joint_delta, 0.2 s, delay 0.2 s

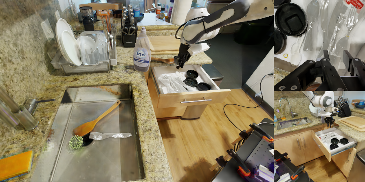R joints -3 38 -3 -91 2 131 -2, 699 -71 198, 2 -1 -100, 10 99 0, 31. Camera 262 617 680, 58 -44 -68, -59 -81 2

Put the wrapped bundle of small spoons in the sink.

R464578492565513497505499
